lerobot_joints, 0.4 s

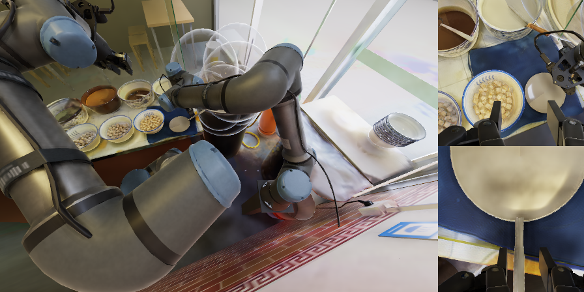R joints -34 -126 -81 -66 86 -67, 514 180 70, 4 -8 -100, 84 54 -1, 30. L joints -46 -54 -110 -84 69 41, 383 361 430, 49 -2 -87, -3 -100 0, 43. Camera -134 -2 747, 50 -2 -86, 0 -100 2
{"right_j1.pos": -33.9, "right_j2.pos": -126.3, "right_j3.pos": -80.6, "right_j4.pos": -65.7, "right_j5.pos": 85.7, "right_j6.pos": -67.4, "right_grip.pos": 35, "left_j1.pos": -45.6, "left_j2.pos": -54.4, "left_j3.pos": -109.8, "left_j4.pos": -84.3, "left_j5.pos": 69.3, "left_j6.pos": 40.8, "left_grip.pos": 49}

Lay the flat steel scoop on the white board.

{"right_j1.pos": -34.2, "right_j2.pos": -127.5, "right_j3.pos": -83.0, "right_j4.pos": -62.0, "right_j5.pos": 85.7, "right_j6.pos": -67.2, "right_grip.pos": 35, "left_j1.pos": -45.6, "left_j2.pos": -54.4, "left_j3.pos": -109.8, "left_j4.pos": -84.3, "left_j5.pos": 69.3, "left_j6.pos": 40.8, "left_grip.pos": 48}
